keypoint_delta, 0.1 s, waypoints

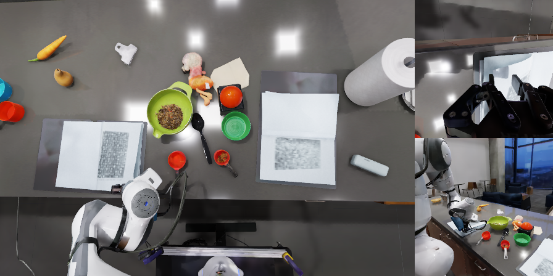R -361 806 -87, -51 86 2, -86 -51 3, 39. Camera 867, -6 99 13, 100 6 0

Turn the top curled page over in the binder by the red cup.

R479466502506503497497500497
